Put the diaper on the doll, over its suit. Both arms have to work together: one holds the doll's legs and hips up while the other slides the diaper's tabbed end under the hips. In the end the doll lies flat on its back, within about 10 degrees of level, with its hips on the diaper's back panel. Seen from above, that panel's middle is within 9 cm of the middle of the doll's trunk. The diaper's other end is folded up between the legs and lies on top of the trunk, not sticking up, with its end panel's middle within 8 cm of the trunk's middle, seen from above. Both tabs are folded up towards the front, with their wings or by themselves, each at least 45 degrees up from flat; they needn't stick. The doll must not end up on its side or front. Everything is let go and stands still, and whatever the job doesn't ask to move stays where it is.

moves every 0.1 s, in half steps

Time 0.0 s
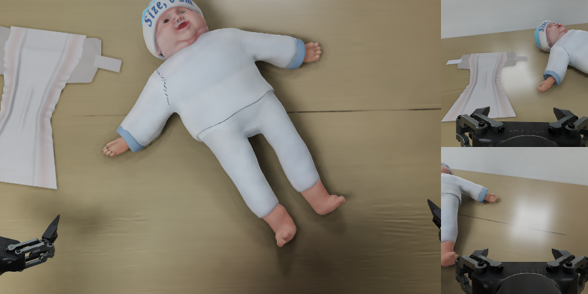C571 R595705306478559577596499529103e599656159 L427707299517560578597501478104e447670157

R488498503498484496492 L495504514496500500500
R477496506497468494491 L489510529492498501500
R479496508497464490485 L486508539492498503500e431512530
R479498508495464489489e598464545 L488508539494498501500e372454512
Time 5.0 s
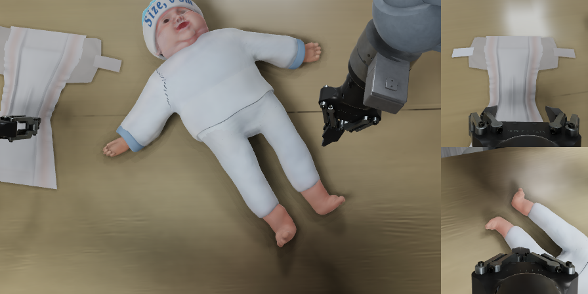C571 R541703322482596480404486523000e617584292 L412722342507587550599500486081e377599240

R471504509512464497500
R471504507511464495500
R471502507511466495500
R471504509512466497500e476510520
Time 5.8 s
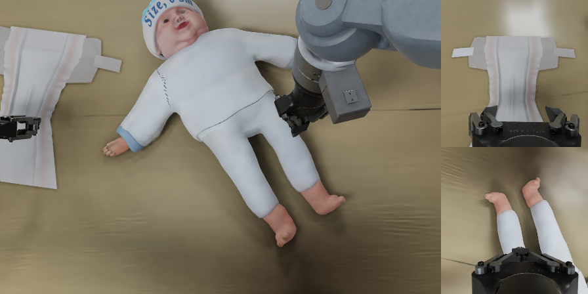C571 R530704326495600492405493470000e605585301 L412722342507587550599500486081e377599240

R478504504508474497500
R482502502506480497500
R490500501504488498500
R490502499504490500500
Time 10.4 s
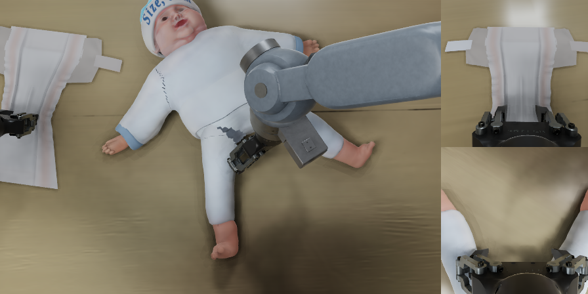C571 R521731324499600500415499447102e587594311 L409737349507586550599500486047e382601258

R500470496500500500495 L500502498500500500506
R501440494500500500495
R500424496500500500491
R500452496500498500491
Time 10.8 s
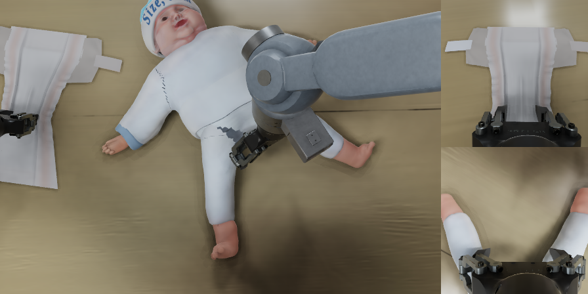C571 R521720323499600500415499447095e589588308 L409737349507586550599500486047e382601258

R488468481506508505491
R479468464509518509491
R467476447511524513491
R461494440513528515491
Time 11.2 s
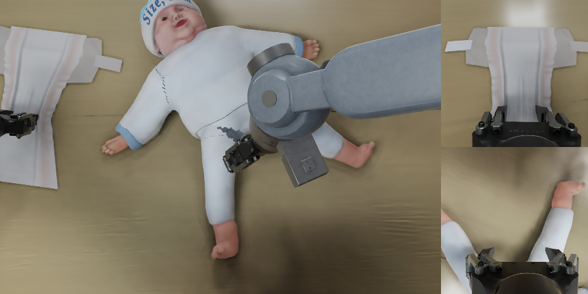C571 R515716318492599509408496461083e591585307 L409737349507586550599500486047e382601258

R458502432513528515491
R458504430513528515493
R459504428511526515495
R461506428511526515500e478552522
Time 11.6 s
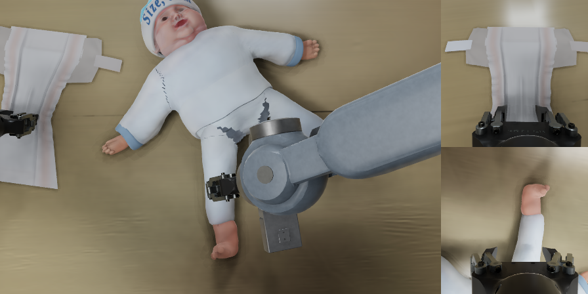C571 R507716307484596523402488482075e588590309 L409737349507586550599500486047e382601258

R466516439511526515500e473566526
R469526443509522515500
R481546462503510506500
R492564475e485580513
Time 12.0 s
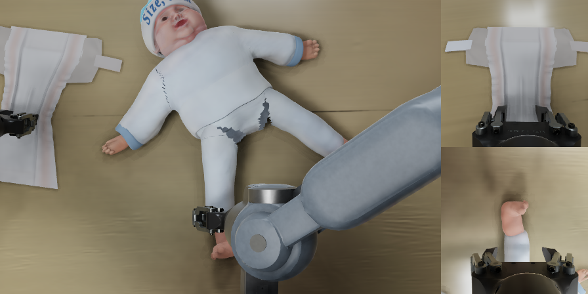C571 R501722298480593531402481493075e582603313 L409737349507586550599500486047e382601258

R499572494e503590508
R503576494
R504550498
R502518500498502500495e512532497
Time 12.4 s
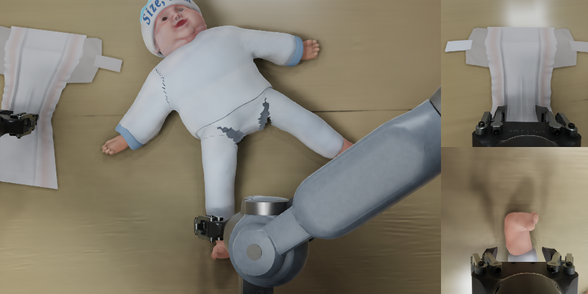C571 R502734297481593530402482494074e582615314 L409737349507586550599500486047e382601258

R498502502500500500495e516522498
R500502498500500500491
R498500498500500500491
R500500498500500500491
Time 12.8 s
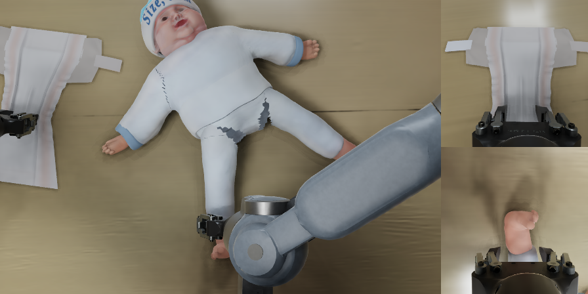C571 R502734298481593530402482494064e583617314 L409737349507586550599500486047e382601258

R498500498498500500491
R498500498498500500491
R500500502500500500491
R502500502500500500491
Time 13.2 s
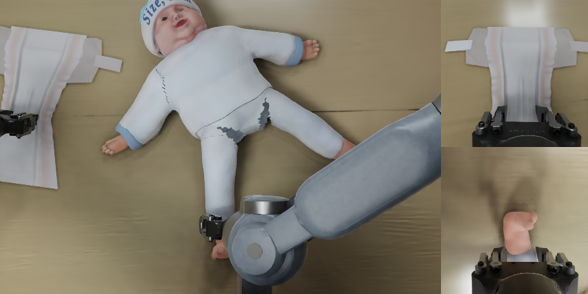C571 R501734297481593530402482494052e584617314 L409737349507586550599500486047e382601258

R502500500500500500491
R500500500500500500491
R500500500500500500491
R500500500500500500495
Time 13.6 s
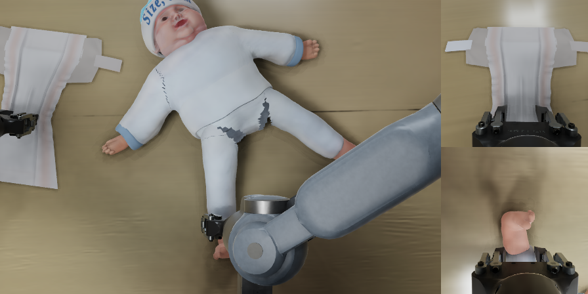C571 R501734298481593530402482494048e584617314 L409737349507586550599500486047e382601258

R500500500500500500495
R500490498496500500495 L500490500
R500478496492502499506 L500482502
R500452498486504499500 L500482496
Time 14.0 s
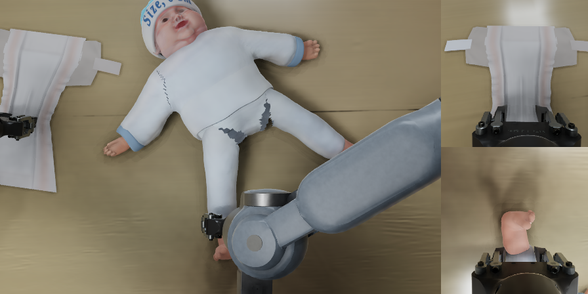C571 R502731296482595525402482496048e586616313 L409736347507587549599500486047e382600257

R500432502480504498500e556480485 L503486494502496500500
R497432508482504500500e552484485 L505490492
R494434518482506500500 L509490493
R496430524480506498500 L505488492502498498500
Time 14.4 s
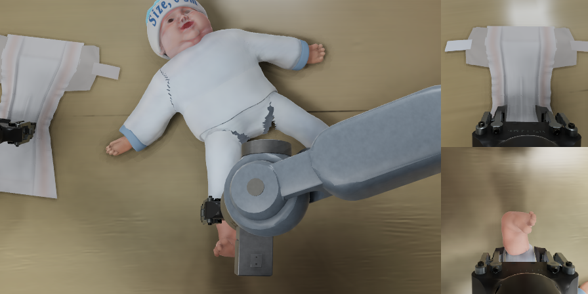C571 R502718296484598509401484501048e595611311 L409736343505588548599501488047e381600254

R493434529484506498500 L505490492
R494438538484504498500 L507488495502498498500
R496436542482504496500 L505490492
R496442546484506497500 L507490495500498498500
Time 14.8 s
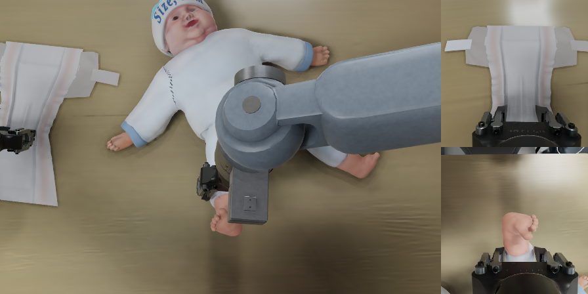C571 R501706301487599495401487505048e598606309 L409736340505588547599500489047e380601251

R495446552484506497500 L505490494
R497446556480506496500 L507488495502498500500
R495450558484506497500e480458502 L505490492
R494456562484506497500e470452503 L509490495502498498500
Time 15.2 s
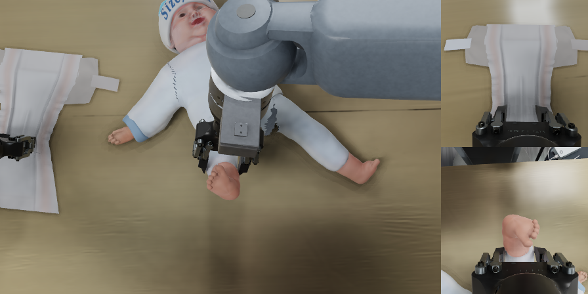C571 R501696309489598481401491509048e595601310 L409736336504589546600501490047e379601248

R496460562484504495500 L505490494
R498466560486504495500 L504490496502498498500
R498476544492504497500e472466501 L504490500
R499482536494504497500e472458497 L504488504
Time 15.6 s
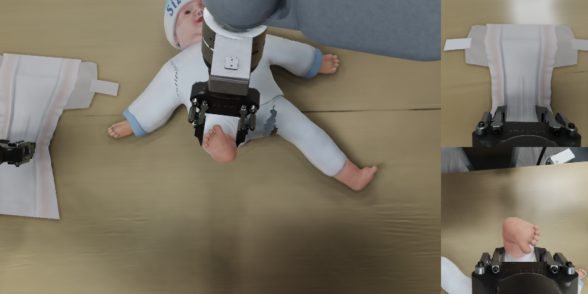C571 R500690317491595471401494511048e589596311 L410736334504589545600500491047e378601246

R503482534496502498500 L504490502502498498500
R503486532496502498500 L504490502
R502488526496502498500e474472498 L504490504
R498490518496500498500e470464497 L503490506
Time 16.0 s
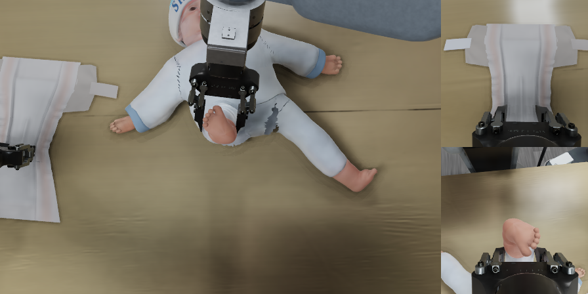C571 R500687321492594467401496512048e585592311 L410736332504589544600500492047e378602244

R500490518 L503490508
R500492518498502498500 L503490508
R502492516 L503490506
R501492514498500500500e482480496 L503490506502498500500
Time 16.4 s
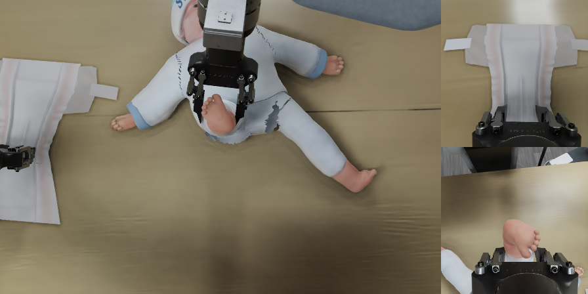C571 R500686324493594465401497512048e582589311 L410736331503590544600500492047e377602243

R501494512e480476496 L503490508
R501494510 L505490511
R501496506 L505490513e497506492
R500498504 L505490515
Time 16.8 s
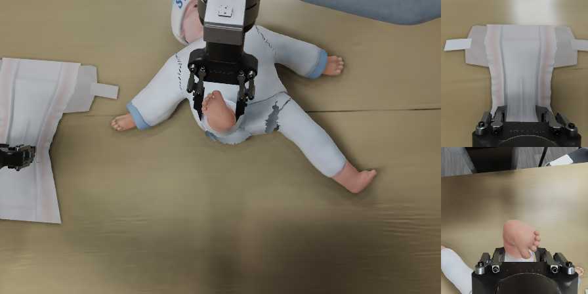C571 R500685325493593465401497511048e580587310 L410735332503589545600500492047e377602243

R500498504 L501494506
R500498504
R502498504
hold
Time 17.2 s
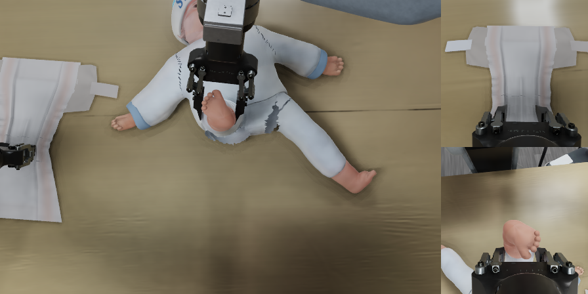C571 R500685325493593465401497511048e579587310 L410735332503589545600500493048e377602242

hold
R489476515488506499490 L501500492500500500490
R477452528476510498490 L502500482498498500490
R475462532484510500490 L502500482
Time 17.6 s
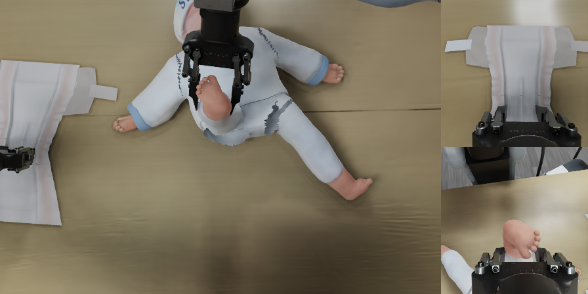C571 R497680327493589456401500515048e574588311 L410735330503589545600500494047e377603240

R462470523492518503490 L503500484
R451464511490528501490 L502500480498498500490
R457468508492522499490 L504500482
R459478508496520500490 L503498484498498500490
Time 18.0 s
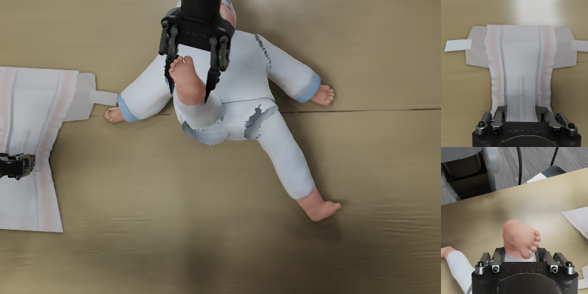C571 R488674329485586452405500531047e566584310 L411735327502590544600500495047e376605236

R451480507498526500490e488498499 L502500478
R466484503498518500490 L503500484
R466488497498514502490 L503500484498498500490
R462492496498518502490 L501498486
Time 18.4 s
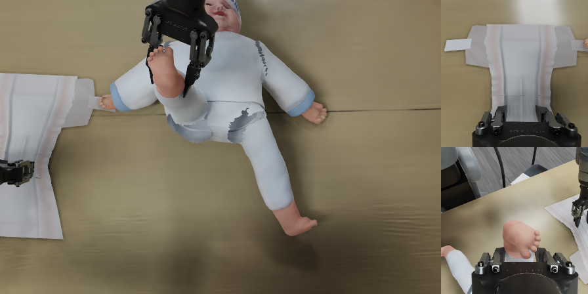C571 R481671331478586454411501545047e565584310 L411735323502590543600500496047e375607232

R462492494500516502490 L503500484
R478494494500508500490 L503500490498498500490
R482494494500506500490 L503500492
R478494496498508500490 L503498494
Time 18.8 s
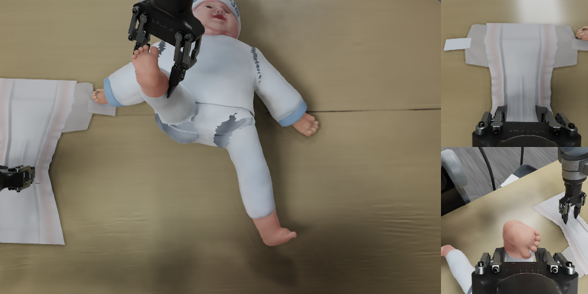C571 R476670331474586456414501552047e564583310 L411735321501591542600500497047e375608229

R480494496498508502490e504508502 L501498494
R482494496500508502490e508508503 L501500492
R484496495500506502490 L501500494
R487496493498504500490 L503500494e500498498
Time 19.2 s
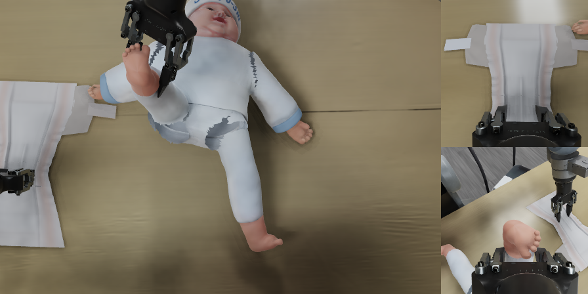C571 R474670331472586458417501556047e564583310 L411735320501591542600500497047e374610226

R484496495498506500490 L500500496e500496502
R484494495 L500498496498500500490
R488494495
R492494495e508508503
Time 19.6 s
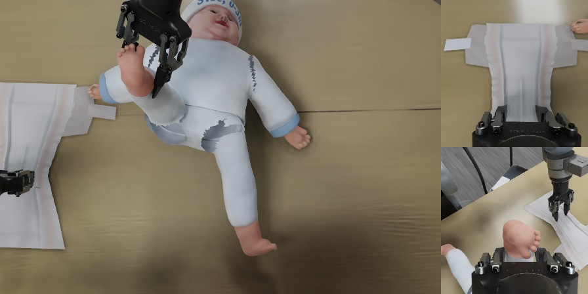C571 R472669331472586458419501558047e564583310 L411735319501591541600500497047e374610226

R494496495e508508503
R494498495
R496498496
R496498496
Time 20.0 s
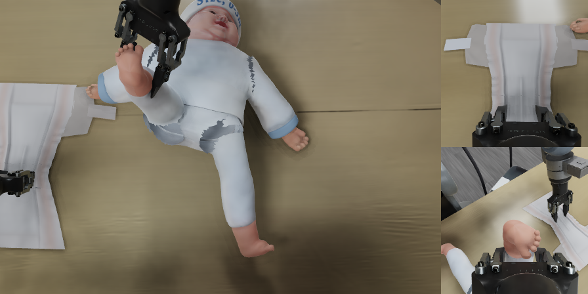C571 R472669331471586458419501558047e564584310 L411735319501591541600500497047e374610226

hold
hold
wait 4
L506498476486506501490
L510496453470514503490
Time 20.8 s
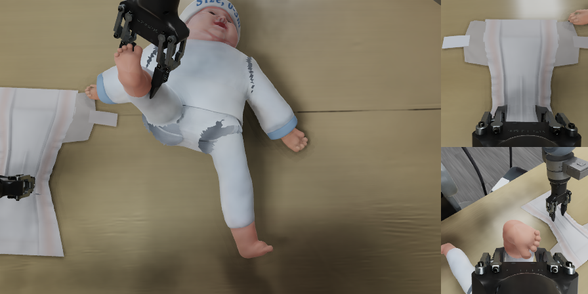C571 R472669330471586458419501558047e564584310 L412735315502594533600500494047e375608228

L516490453468516503490e517420580
L520492456468516503490e527410597
L538498459478514504490
L557500469492510501490
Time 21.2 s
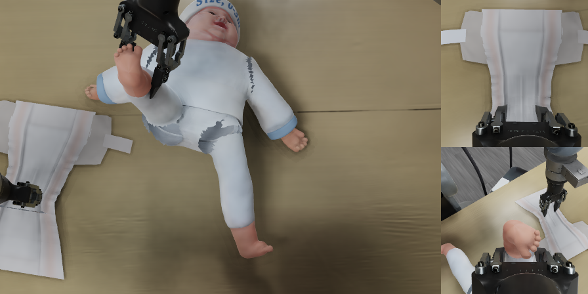C571 R471669330471586458419501558047e564584310 L418733307502599515599501484047e379594243

L559502473496506500490e521468552
L562502480e528466565
L568502484498506500490
L576504479498506498490
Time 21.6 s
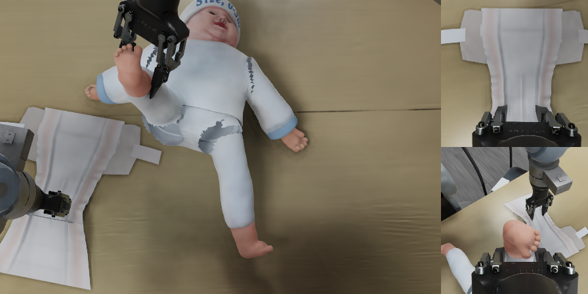C571 R471669330471586458419501558047e564584310 L431733303502599514598500482047e384590254

L551502487
L553500487498504500490
L563500490e529498557
L578500487498504500490
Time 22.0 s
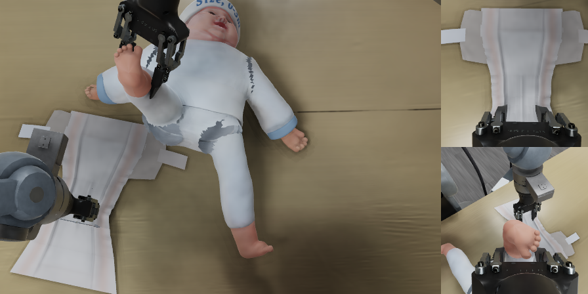C571 R471669330471586458419501558047e564584310 L443733301502599513598501480047e388590263

L551502489
L553502491498504500490
L563502492
L577500491496504498490
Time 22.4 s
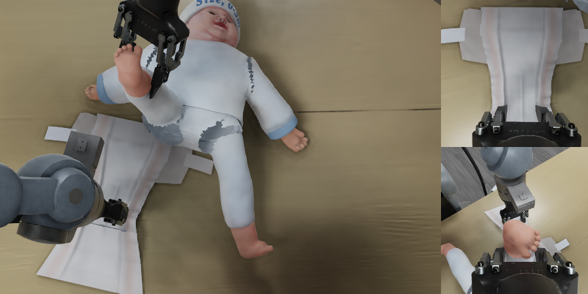C571 R471669330471586458419501558047e564584310 L455733299502599512598500479047e395591274

L549502493
L548502503
L562502506
L556502507500504500490
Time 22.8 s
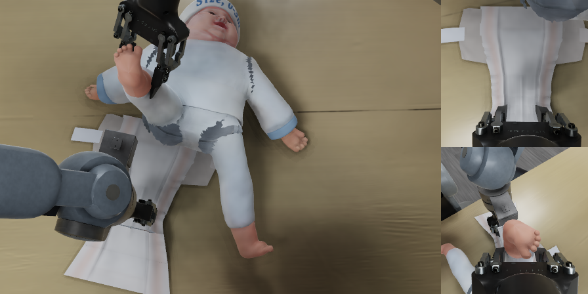C571 R471669330471586458419501558047e564584310 L466733299503599510597500477047e402592283

L545504510e523522530
L543504512e521524528
L545502514
L525502510
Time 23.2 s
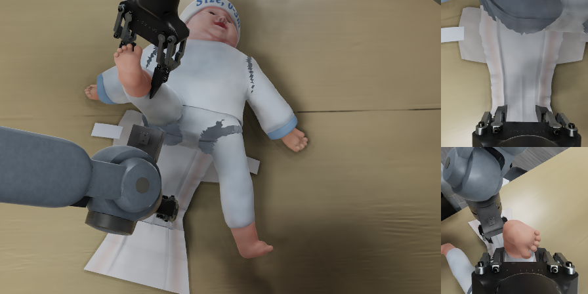C571 R471669330471586458419501558047e564584310 L474733301502599510597500476047e407595289

L519502508
L520502506
L523502508
L517502508e499520506
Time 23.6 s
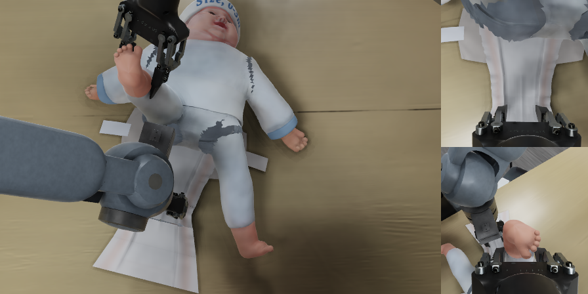C571 R471669330471586458419501558047e564584310 L478733302502599510597500476047e410596292

L516502505e496522502
L514502505
L509502507
L510502505
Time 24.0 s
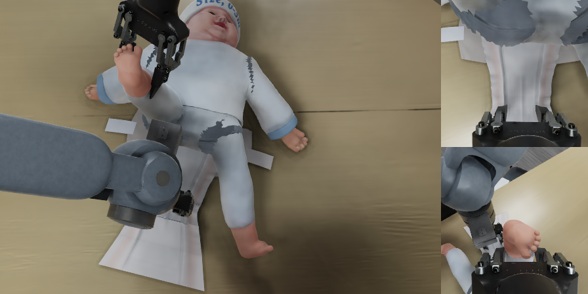C571 R471669330471586458419501558047e564584310 L480734303502599510597500476047e410599292

L512502503
L510500503e494518499
L506500503e490516497
hold
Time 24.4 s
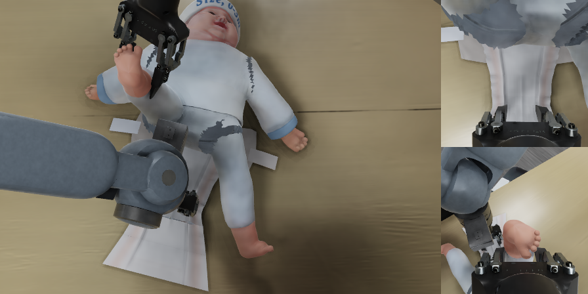C571 R471669330471586458419501558047e564584310 L482734303502599510597500476047e410601293

hold
L498502504
L498502504
hold
hold
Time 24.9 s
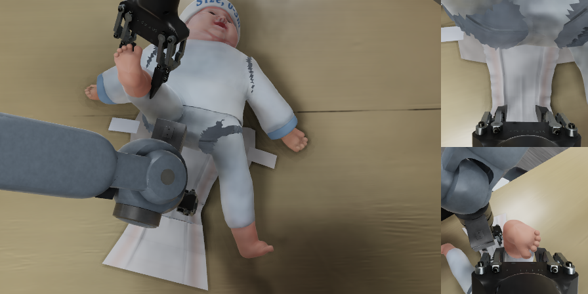C571 R471669330471586458419501558047e564584310 L481734304502599510597500476047e410601293

hold
L508500499
L518500496
L515500495500502500520
L506500497500504500520
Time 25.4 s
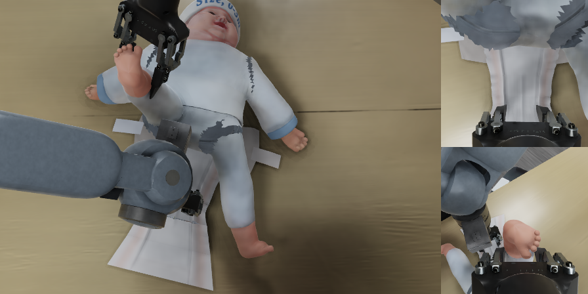C571 R471669330471586458419501558047e564584310 L483734304503599511597500477056e411602294

L502500498500502500516
L502500498500500500505
hold
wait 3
R500518496500502500490 L500490498
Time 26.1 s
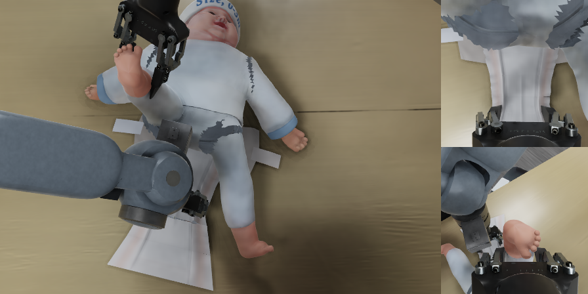C571 R471669330471586458419501558047e564585310 L484734303503599511597500476066e410602293

R501536492 L500480498
R503548490 L480480498490512495500e455494464
R505550492 L460482498481524488500e433492441
R501542490504500498490e511522507 L445486511488522483491
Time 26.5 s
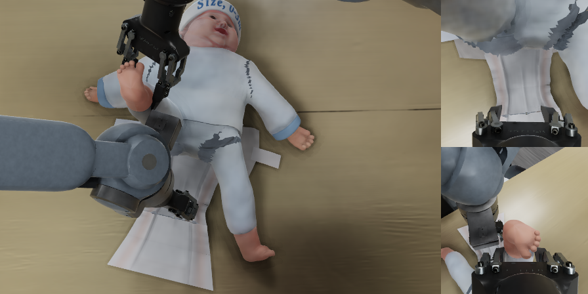C571 R471677329470586459419500559047e565587311 L480730301510600501593491464065e403600286

R499534488506500497490e512516505 L446488517494518483491
R502522482504498496490 L452492516495508487493
R504524474500496496490 L457492530503504490489e477472464
R498520474 L467492527505504490490e490464475
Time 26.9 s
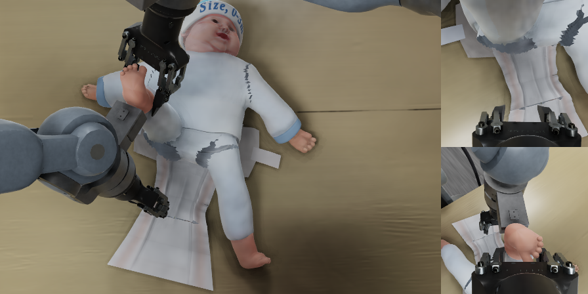C571 R471681329471588463420499560047e567589312 L472729301520598496587480455053e394597276

R498516478500496498490 L470492523503504492493
R498516480 L476494518503502492500
R500514482e504518504 L480496518503500494500e501474490
R500514484500498496490e505520507 L483496514502502496500e514462503
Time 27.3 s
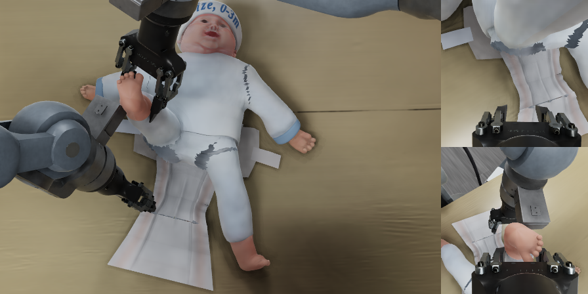C571 R470682327471589464420498560047e567589312 L468728303525597495585476453048e392593272

R501514488 L483496512502504498500
R501514488 L487496511502502496500
R503516488 L487496511503502494500e512472501
R503516488 L487498509e521462510
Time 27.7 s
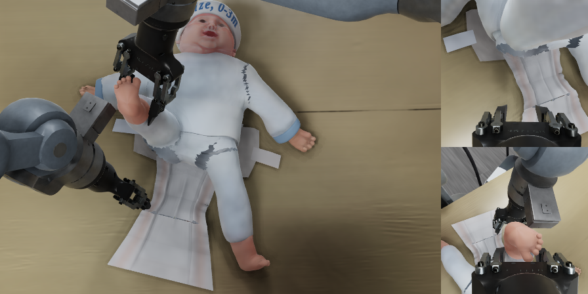C571 R469683326471589464420498559047e567591312 L466728304528596496583473451048e394589273

R505514492 L487498507
R506514497 L496498504
R506512497
R506512497
R506512499
R506512499
R506510499
R506510499
R506510499
R506510499
R506510499
R506510501
R506510501
R506510501
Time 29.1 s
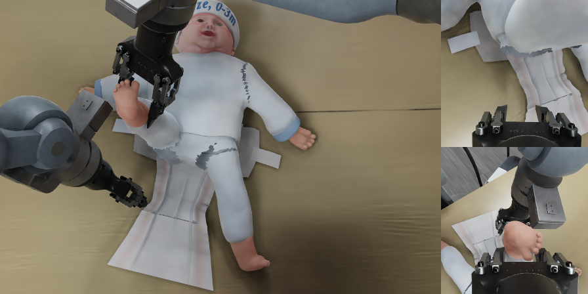C571 R469683325472589463419499559047e567591312 L465727305528596496583474451048e395586273

R498518482509500495506 L471496507499510488495
R489526465517500494500 L444490515500520476495
R495522467515496493500 L444496519502508484492e486490475
R491526465511498495500e504510502 L446494519502508482492e503482492
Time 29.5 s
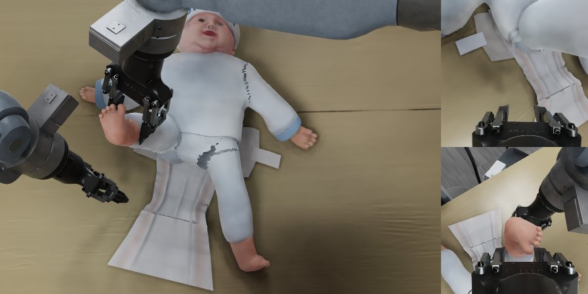C571 R466686319474592471419496559047e566588312 L458726306540591492572463442041e391587268

R482534458512504497500e505520507 L442488517500518476492
R486530460508502499500 L444498519501508486492
R486530460506500501500 L456498518503506486492
R472536459506504505500 L463492507502514480492
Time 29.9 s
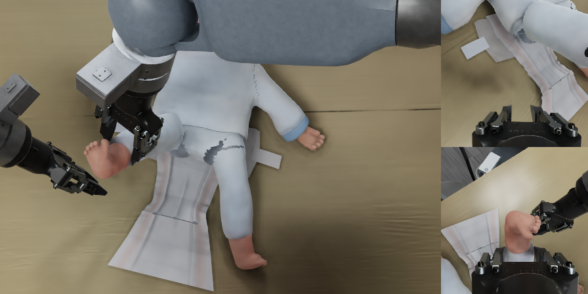C571 R462692312473594478421492561048e566592313 L450723309552585488559454434030e391587266

R470538453506502505500e497544512 L455498510502510482492e494520503
R472542455504502502500e495556512 L461498512509510487492
R466548457504502504500 L459496508515510491492
R469544463504500504500 L469494507515508493494
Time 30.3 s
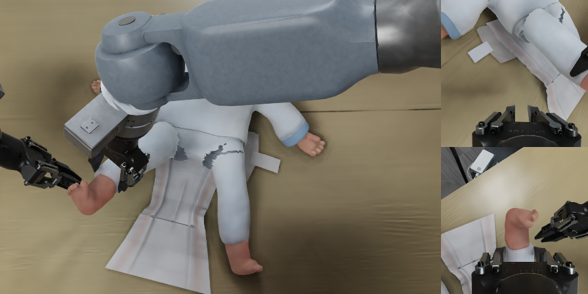C571 R456701305471594482423488563047e564601315 L443722310558581489549454425020e389590264

R473550469504500504500 L473492508517508492494
R474560477506502503500 L477488506519512490500
R478556478506500501500e484566504 L478492504515508491500
R478556482504500502500 L481490506515508491500
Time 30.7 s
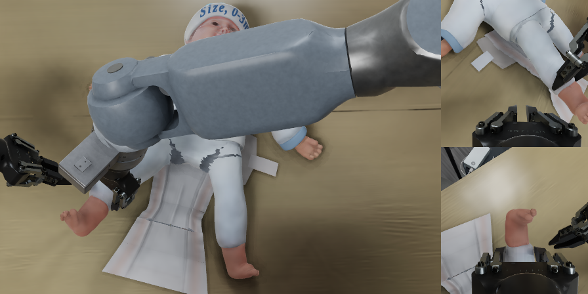C571 R452713301470594487424484562047e560611315 L439720312563578493539461416016e385591259

R473562485502502504500 L480490504519510492500
R477558486 L482492502517510492500e481520466
R485546489500500502500 L480490502519512490495
R490540495502498500500 L477486508523514486495
